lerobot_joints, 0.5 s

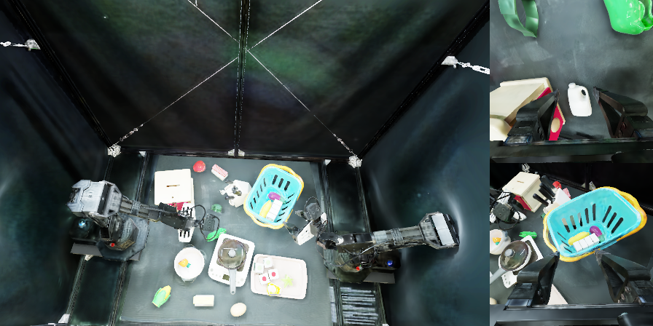R joints 9 -40 62 -64 45 100, 92 -203 184, 54 62 -57, 68 -72 -15, 61. L joints 4 2 46 24 44 -15, 82 211 26, 27 1 -96, -96 -2 -27, 60. Camera -240 6 1236, 46 -1 -89, 8 -100 5
{"right_j1.pos": 8.8, "right_j2.pos": -39.6, "right_j3.pos": 62.2, "right_j4.pos": -63.9, "right_j5.pos": 45.0, "right_j6.pos": 99.9, "right_grip.pos": 100, "left_j1.pos": 4.4, "left_j2.pos": 1.6, "left_j3.pos": 46.0, "left_j4.pos": 23.6, "left_j5.pos": 44.0, "left_j6.pos": -14.7, "left_grip.pos": 98}

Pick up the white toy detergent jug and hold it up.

{"right_j1.pos": 8.7, "right_j2.pos": -39.6, "right_j3.pos": 62.2, "right_j4.pos": -63.9, "right_j5.pos": 45.0, "right_j6.pos": 99.9, "right_grip.pos": 100, "left_j1.pos": 5.9, "left_j2.pos": -1.2, "left_j3.pos": 49.2, "left_j4.pos": 20.2, "left_j5.pos": 43.6, "left_j6.pos": -14.7, "left_grip.pos": 92}
